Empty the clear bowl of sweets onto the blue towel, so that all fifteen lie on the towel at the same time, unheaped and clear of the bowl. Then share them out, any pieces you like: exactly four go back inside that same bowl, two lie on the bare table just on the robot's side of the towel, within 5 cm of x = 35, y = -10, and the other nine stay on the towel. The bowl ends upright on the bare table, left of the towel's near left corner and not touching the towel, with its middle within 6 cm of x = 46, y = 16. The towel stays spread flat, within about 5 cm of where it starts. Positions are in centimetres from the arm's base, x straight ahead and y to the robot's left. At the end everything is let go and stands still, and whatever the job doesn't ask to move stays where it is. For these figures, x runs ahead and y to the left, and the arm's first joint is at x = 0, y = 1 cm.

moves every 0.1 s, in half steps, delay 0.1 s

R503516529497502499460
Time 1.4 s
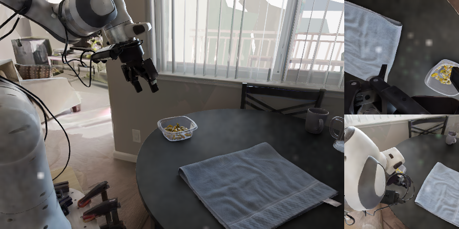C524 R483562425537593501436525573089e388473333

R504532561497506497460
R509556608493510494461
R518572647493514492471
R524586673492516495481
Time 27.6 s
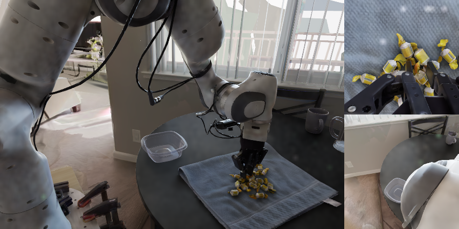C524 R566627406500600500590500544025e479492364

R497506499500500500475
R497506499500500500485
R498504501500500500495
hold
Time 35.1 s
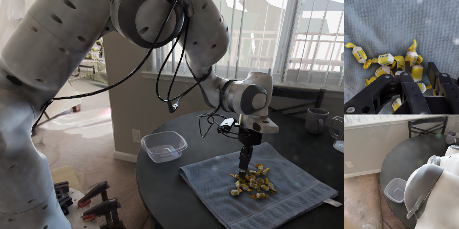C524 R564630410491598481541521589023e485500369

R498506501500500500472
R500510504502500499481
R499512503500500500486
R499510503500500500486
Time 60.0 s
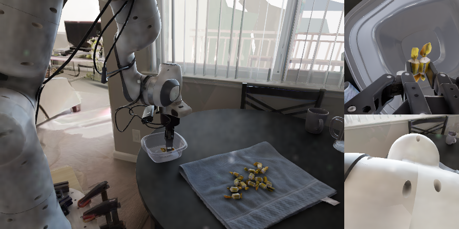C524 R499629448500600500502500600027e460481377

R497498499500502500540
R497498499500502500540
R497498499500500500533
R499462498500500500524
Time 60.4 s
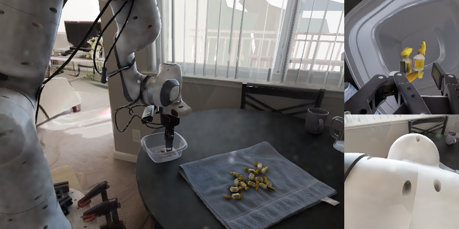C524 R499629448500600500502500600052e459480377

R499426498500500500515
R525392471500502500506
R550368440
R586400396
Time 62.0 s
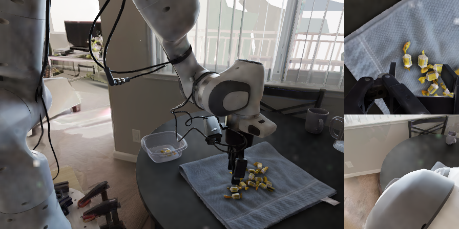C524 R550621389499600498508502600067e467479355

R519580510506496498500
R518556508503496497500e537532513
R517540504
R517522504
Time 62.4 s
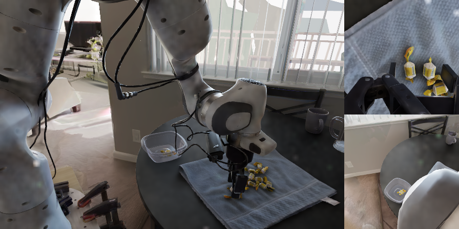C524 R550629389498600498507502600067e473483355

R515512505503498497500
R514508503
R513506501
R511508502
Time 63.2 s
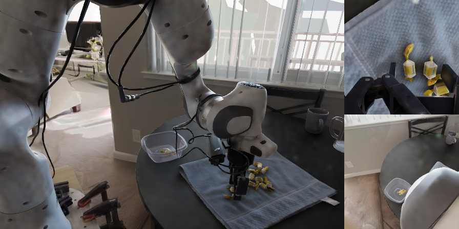C524 R552630389499600499506501600067e474485356

hold
hold
hold
hold
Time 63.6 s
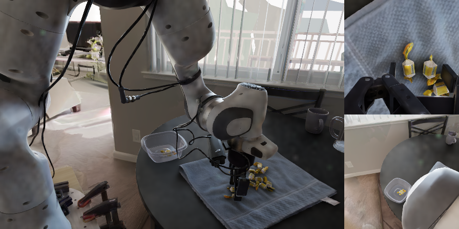C524 R552631390500600500506500600067e475485356

hold
hold
R499498498500500500460
R498500501500500500460
R498500501500500500460
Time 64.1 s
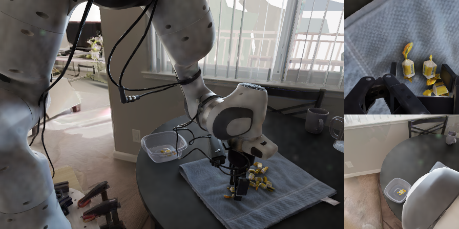C524 R552631390500600500506500600051e475485356

R498500501500500500460
R498500501500500500460
R498500501500500500464
R498476501500500500470
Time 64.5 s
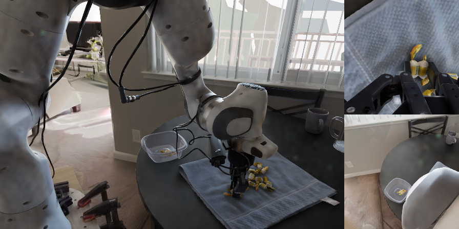C524 R553631390500600500506500600030e474485356

R498454501500500500470
R476412522500502500470
R447378542500506500490
R401392577498510501490
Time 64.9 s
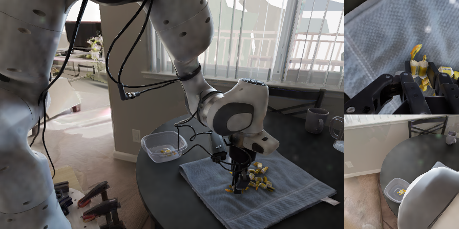C524 R553624393501600502507498600030e470482357

R360418599496516501490
R333452611494520502490
R323470613495524504490
R330478608494524502490
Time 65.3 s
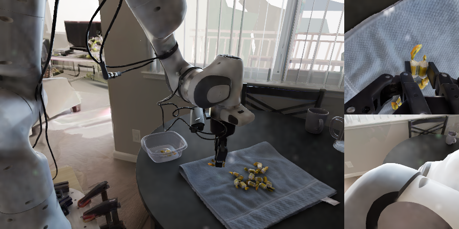C524 R531614415500600501514499599030e457474362

R339476605496526501490
R345476605496526500490
R348476606497526499490
R350476607497526499490
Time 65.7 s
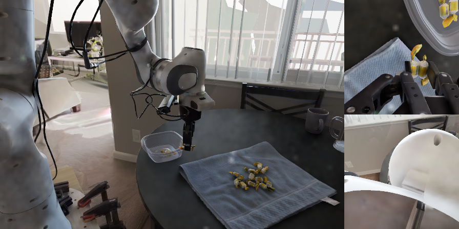C524 R511612433499600501523499597030e449472367

R350478607497526499490
R373508587496522500490
R395540568496520500490
R441576531493514498490
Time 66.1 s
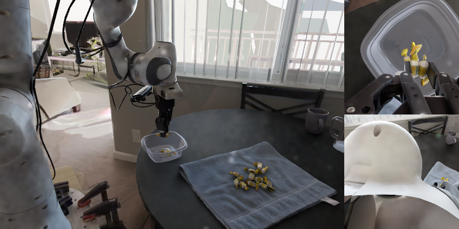C524 R488612451500600501532499595030e446472372

R474604510496510500490
R497606499497508499490
R507596495498506501490
R506564500
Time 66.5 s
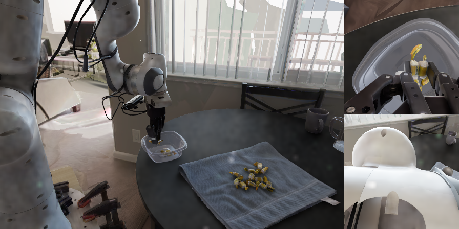C524 R486625451500600500534500594030e450476377

R505532507
R505510509
R505500507
R504500505
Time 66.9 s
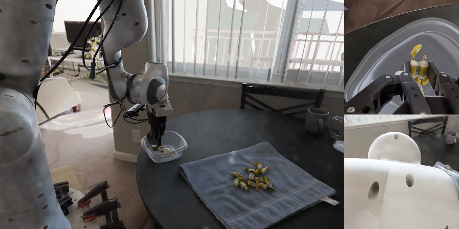C524 R486629451499600500535500594030e454479379

hold
hold
hold
hold
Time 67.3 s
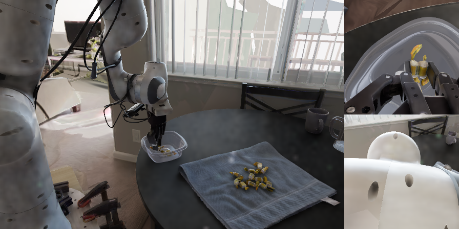C524 R487629452500600500536500593030e454479379

hold
hold
hold
hold
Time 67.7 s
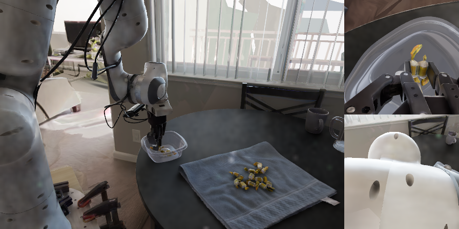C524 R487629452500600500536500593030e454479380

hold
hold
R499498498500500500514
R499498498500500500508
R499498498500500500508
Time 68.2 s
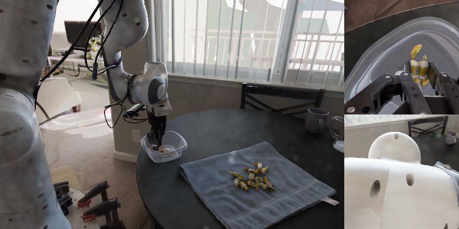C524 R487629452500600500536500593036e454479380

hold
hold
hold
hold
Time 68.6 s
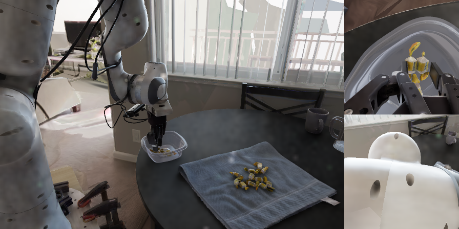C524 R487629452500600500536500593037e453478379

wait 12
R499466498
R499434498
R526398484500502500500
R552372467500504500500
R597402441500510500500
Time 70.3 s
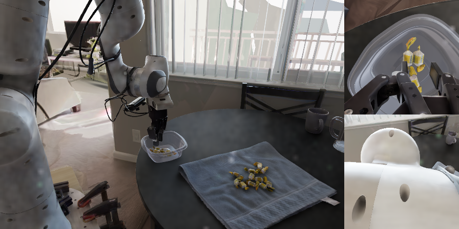C524 R490619451500600500538500592037e450475375

R627442423500512500500
R646482416501514502500
R653508420501516504500
R656518427502516506500
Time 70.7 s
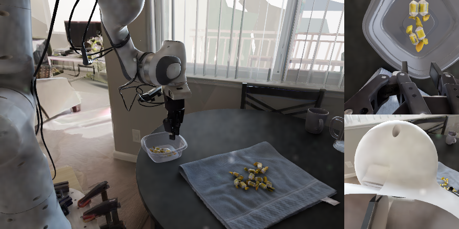C524 R513610436502600499547500588037e449472368

R657522435502516506500
R661526438502516506500
R663528439502516506500
R666528441502516506500
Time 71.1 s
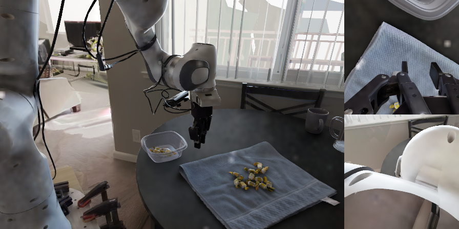C524 R533610424502600499555500583037e457475365

R669528439501516504500
R644550451501512504500
R619570465501508504500
R576592486
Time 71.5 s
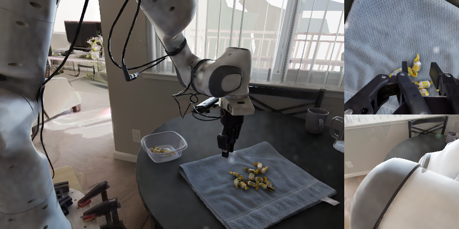C524 R554613414502600500563499578037e467481364

R546604502
R528594511
R524580512
R521560511
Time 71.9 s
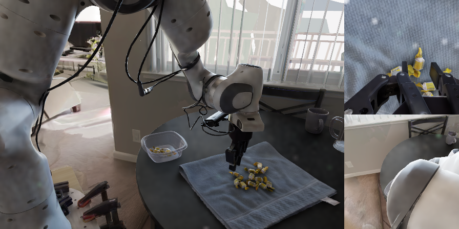C524 R557625413498600500563501577037e475488365

R523546508
R521532509
R520524507
R518520508
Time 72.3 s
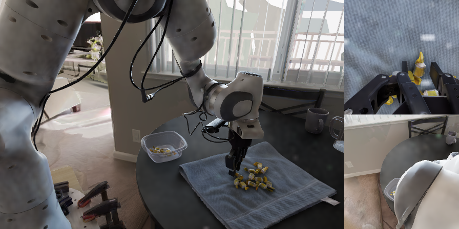C524 R557628413498600500563501578037e478490366

R518518508
R517518506
R515518505
R510514505
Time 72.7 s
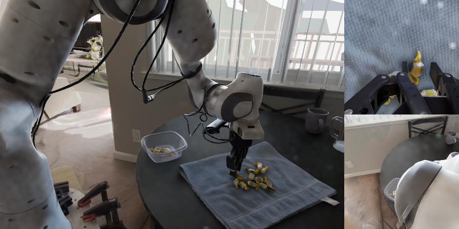C524 R559630413500600500562500578037e478491366

R507508502
hold
hold
R498496501
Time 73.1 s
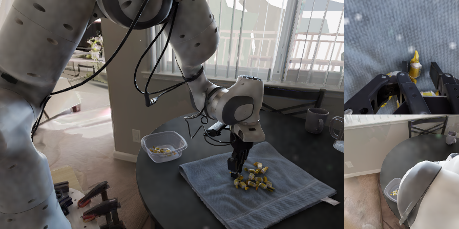C524 R560631414500600500562500578037e480493367

R497496499
R496496500
R496496500
R496496500
R496496500
R497496497
R497496497
R494496496500502500462
R493496492500500500462
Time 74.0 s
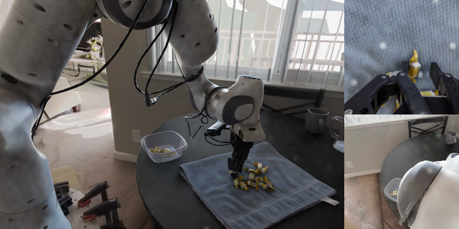C524 R560631414500600500562500578036e480493367

R491496493500500500464
R490498491500500500474
R490498491500500500484
R490498491500500500486
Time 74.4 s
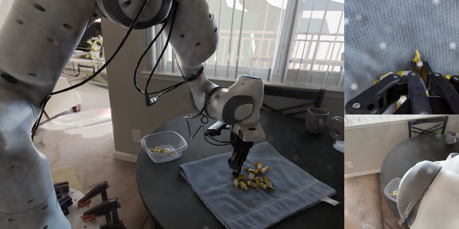C524 R560631414500600500563500578014e479492367

R492482490500500500486
R492468490500500500486
R490432491
R488404490
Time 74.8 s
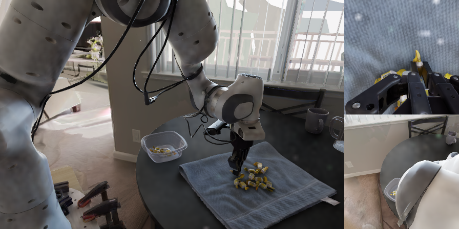C524 R560628414501600500562499578014e477490366

R441412465
R396432441500498504490
R353466419500496506490
R331488406502494506490
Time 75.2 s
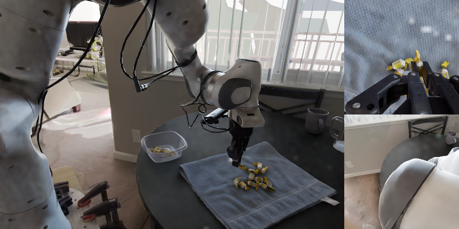C524 R550618406501600498563501578014e467481362

R325498402503492503490
R325500400504492500490
R326498400504492500490
R329496401504492499490
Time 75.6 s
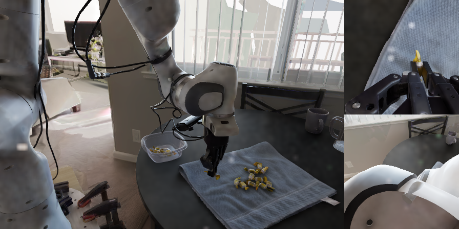C524 R528619394499600499561502579014e454473358

R347508409503492497490
R363522418503494497490
R407540442501494497490
R445556463
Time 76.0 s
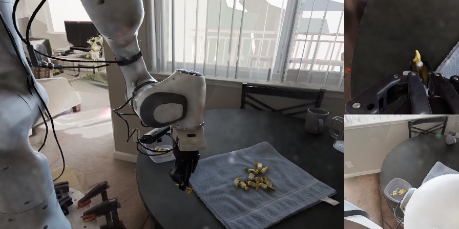C524 R506624382499600499560501580014e444468356

R478556483
R498554494
R506542500
R510530503
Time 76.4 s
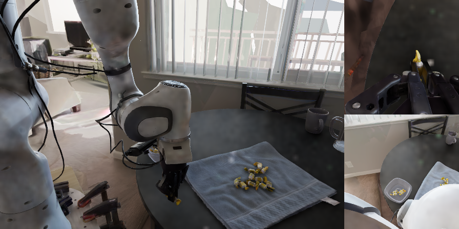C524 R503630379500600499558501581014e446469356

R510518505
R514510508
R514508508
R514506508
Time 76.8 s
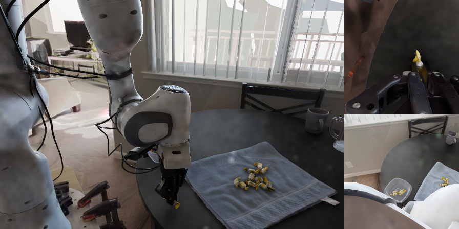C524 R503630379500600499558501581014e449470356

R513508506
R508508503
R505506502
hold
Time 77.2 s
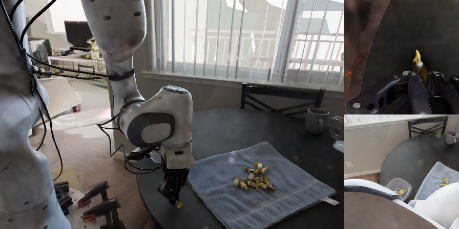C524 R504631380500600500558501581014e450470356

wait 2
R499496498
R499496498
R499496498
R499496498
R499496498
R499496498
R499496498
R499496498499500498516
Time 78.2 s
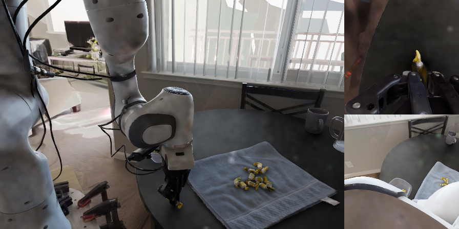C524 R504632380499600500558501581013e451471356

R499496498499500498516
R497496499499500498516
R496498500500500500509
R496466500
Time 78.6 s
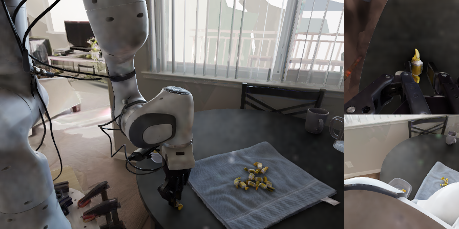C524 R505631380500600500558500581030e449470356

R496436500
R531414509
R569402518
R614424529498494501500
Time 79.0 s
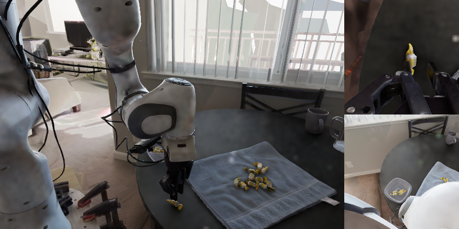C524 R509622382501600499559500580030e444468356

R644452541501494504500
R662482549502492506500
R670506552501492508500
R677520554502492510500
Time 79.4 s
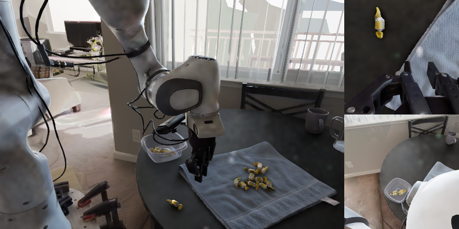C524 R530612387505600499557498582030e446469355

R680526555500494511500
R683526558500494511500
R684526560500496511500
R654548554502496510500
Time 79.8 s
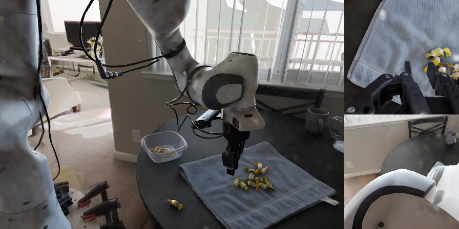C524 R555611394504600499556498583030e463477357

R626572548501496508500
R577596533499496509500
R543608522499496509500
R521596516498496507500
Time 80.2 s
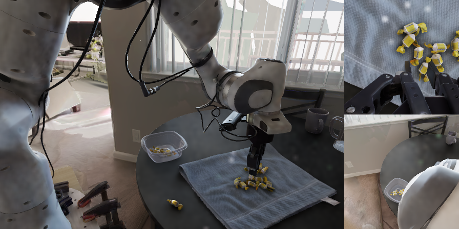C524 R569621398501600500555500584030e477488359

R516578513
R513556512
R513544512
R511530511
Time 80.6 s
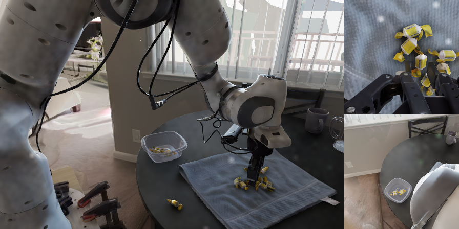C524 R569628398500600499554500584030e481492360

R510524509
R508520510
R508518510
R508518510
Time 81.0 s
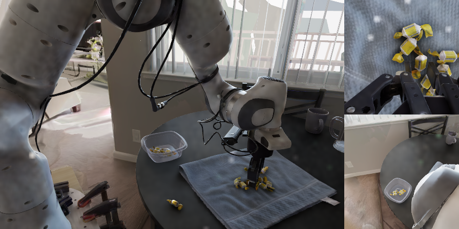C524 R570628399500600499554500584030e482493360

R507518508
R505514507
R503508503
hold
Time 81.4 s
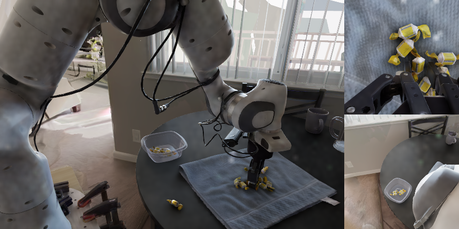C524 R571631400500600499554500584030e483495361

hold
R499496498
R497496499
R497496499
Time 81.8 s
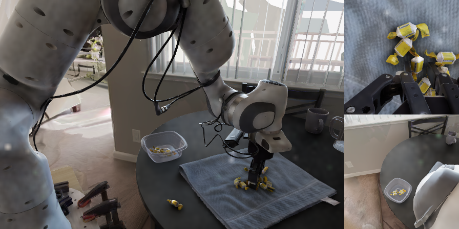C524 R571631400500600500554500584030e484496361

R497496499
R497496499
R497496499
R497496499
R497496499
R497498497500500500470
R495498498500500500470
R495498498500500500472
R495498498500500500482
